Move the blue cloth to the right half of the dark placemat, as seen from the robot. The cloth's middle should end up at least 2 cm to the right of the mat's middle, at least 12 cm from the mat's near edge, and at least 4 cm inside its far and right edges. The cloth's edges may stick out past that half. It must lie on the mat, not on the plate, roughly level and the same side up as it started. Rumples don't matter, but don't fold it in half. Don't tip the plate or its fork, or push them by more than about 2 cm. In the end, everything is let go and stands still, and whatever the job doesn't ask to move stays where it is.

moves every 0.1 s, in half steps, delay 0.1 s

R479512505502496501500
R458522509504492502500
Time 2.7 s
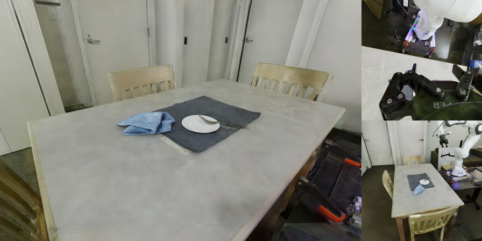C527 R595471354509594466439478424088e655413279

R423542519505488503500
R397558526506484506500
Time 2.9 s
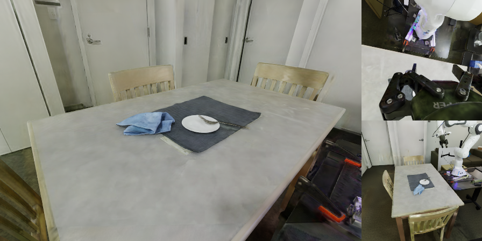C527 R593472354509594467441478422088e655413281

R371572532506480506500
R355580535505476507500
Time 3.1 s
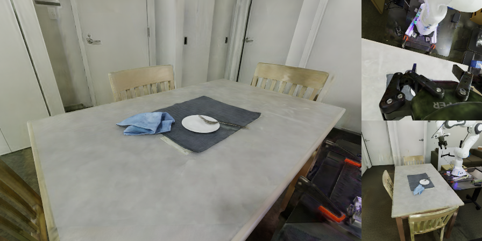C527 R586476356509595470444480420088e653411284

R347584537507474508500
R344586540507472508500
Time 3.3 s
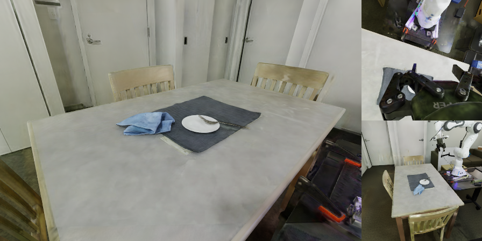C527 R575482358509596472449481416088e649409288

R343586541507472508500
R342582543507472508500
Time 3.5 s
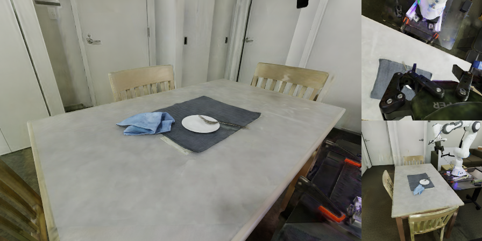C527 R564489360510597476455482412088e643406294

R341578545507474508500
R338578546507474508500
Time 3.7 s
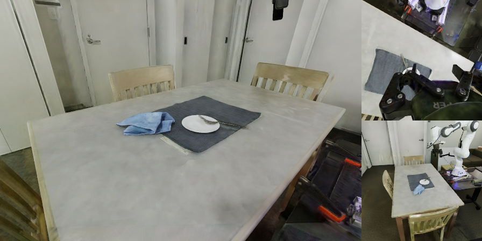C527 R554495363509597479462484409088e636404300

R335578546505474507500
R335580546505472507500
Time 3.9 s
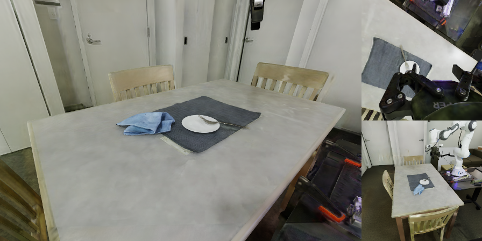C527 R545500365509598481466486407088e630404304

R333580547504472509500
R332582549506472510500
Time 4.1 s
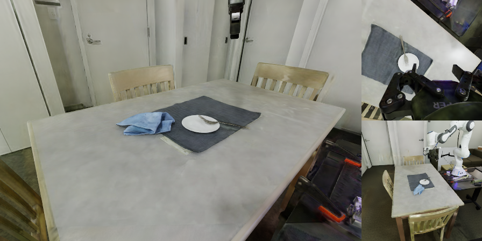C527 R532507368509598485474488404088e619404311

R332584549507472508500
R332586549507472508500
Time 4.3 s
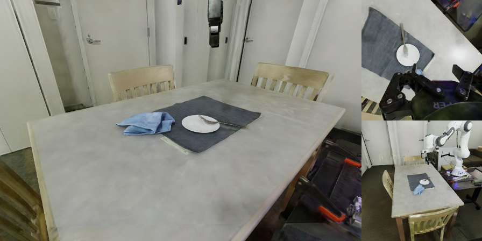C527 R520514371507599487481489402088e610406316

R336590549508472507500
R339596553510470508500
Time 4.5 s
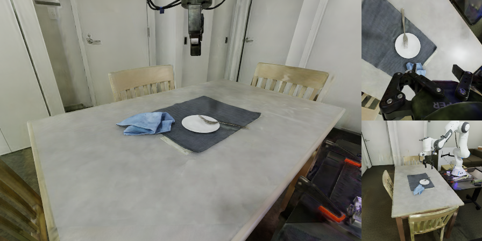C527 R509520373506599489487490401088e601410321

R343604553510470508500
R346608552511470508500
